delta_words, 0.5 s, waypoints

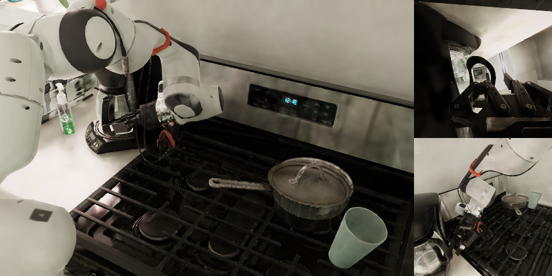R -282 648 1038, -93 34 15, -23 -20 -95, 39. Camera 778, 0 55 83, 100 0 0

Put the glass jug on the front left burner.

R left 16 away 8 tipnear 1 cw 1 open 1
